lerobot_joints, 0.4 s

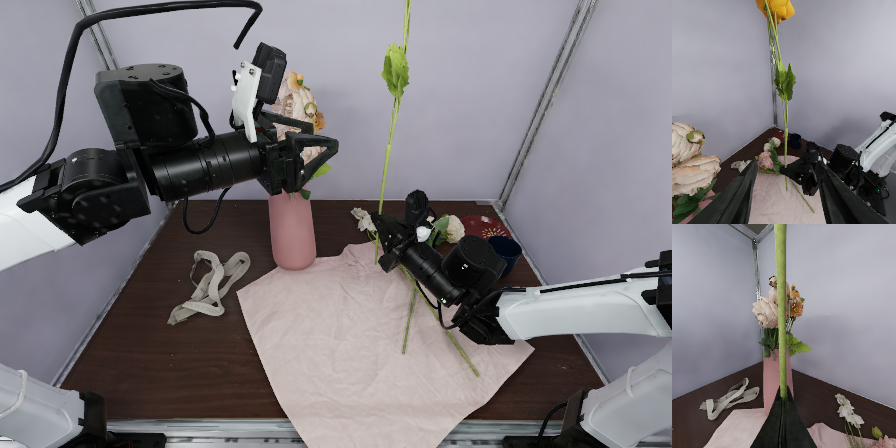R joints 51 86 37 63 10 -1, 301 -76 299, 73 63 24, 65 -76 0, 1. L joints -60 80 93 -15 -4 0, 227 26 489, 55 -83 -3, -83 -55 0, 58. Camera -157 0 667, 77 0 -64, 0 -100 1
{"right_j1.pos": 50.9, "right_j2.pos": 86.3, "right_j3.pos": 37.2, "right_j4.pos": 63.4, "right_j5.pos": 9.9, "right_j6.pos": -1.5, "right_grip.pos": 1, "left_j1.pos": -59.7, "left_j2.pos": 79.6, "left_j3.pos": 93.1, "left_j4.pos": -15.1, "left_j5.pos": -3.6, "left_j6.pos": -0.1, "left_grip.pos": 61}

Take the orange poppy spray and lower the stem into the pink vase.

{"right_j1.pos": 50.9, "right_j2.pos": 86.1, "right_j3.pos": 38.9, "right_j4.pos": 65.7, "right_j5.pos": 9.2, "right_j6.pos": -2.4, "right_grip.pos": 0, "left_j1.pos": -59.7, "left_j2.pos": 79.6, "left_j3.pos": 93.1, "left_j4.pos": -15.1, "left_j5.pos": -3.6, "left_j6.pos": -0.1, "left_grip.pos": 62}
